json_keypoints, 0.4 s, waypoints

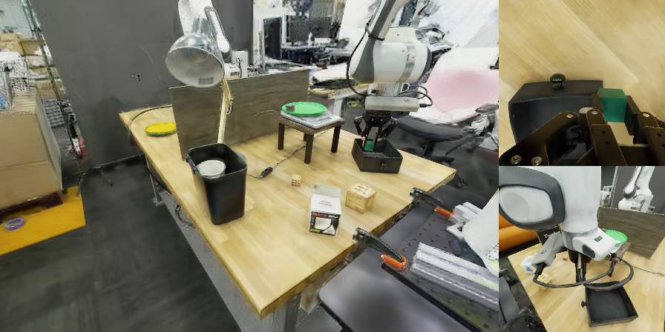R 404 -215 124, 1 -1 -100, 78 63 0, 26. Camera 28 568 479, 70 -51 -50, -59 -80 -2
{"arm": {"points": [402.6, -213.5, 243.8, 386.5, -229.2, 123.7, 421.9, -200.4, 123.9]}}

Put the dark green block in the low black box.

{"arm": {"points": [397.4, -281.3, 244.0, 389.2, -288.1, 124.1, 404.6, -275.3, 123.9]}}
